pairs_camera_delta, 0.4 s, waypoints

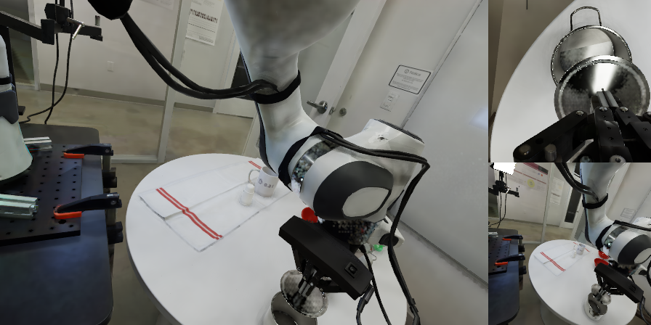R 121 248 475, -26 86 44, -68 -49 55, 2. Camera 494, 28 -86 -42

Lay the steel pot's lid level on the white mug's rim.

position x=-6 y=-36 z=-3 rotation rx=-0.7 ry=-1.1 rz=+1.3 grip=-2
